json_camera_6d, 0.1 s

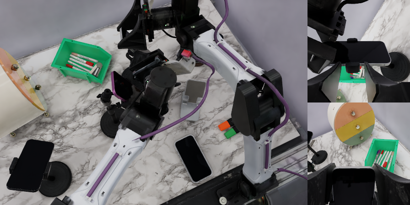R -91 -190 690, -99 14 -2, -12 -80 58, 70. L -29 -129 702, -4 -83 55, 62 41 67, 41. Camera 853, 1 -34 -94
{"right": {"position": [-0.091, -0.190, 0.690], "rotation": [-0.066, -0.580, -0.812, -0.121, -0.803, 0.583], "gripper": 0.070}, "left": {"position": [-0.029, -0.129, 0.702], "rotation": [0.785, -0.369, -0.498, 0.618, 0.414, 0.668], "gripper": 0.041}}

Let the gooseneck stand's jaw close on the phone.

{"right": {"position": [-0.091, -0.190, 0.684], "rotation": [-0.057, -0.560, -0.826, -0.130, -0.816, 0.563], "gripper": 0.030}, "left": {"position": [-0.029, -0.117, 0.680], "rotation": [0.773, -0.367, -0.518, 0.632, 0.376, 0.677], "gripper": 0.042}}
